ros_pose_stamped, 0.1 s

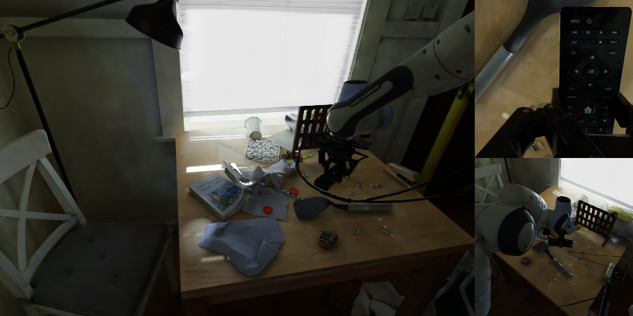R 590 -227 75, -2 -1 -100, 100 -3 -2, 55. Camera 282 607 646, 58 -62 -53, -72 -70 3
pose: {position: {x: 0.5897, y: -0.2272, z: 0.0748}, orientation: {x: -0.717, y: -0.697, z: 0.007, w: 0.004}}
gripper: {position: 0.0546}

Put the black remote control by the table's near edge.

pose: {position: {x: 0.5481, y: -0.2060, z: 0.0816}, orientation: {x: -0.668, y: -0.744, z: -0.001, w: -0.001}}
gripper: {position: 0.0149}
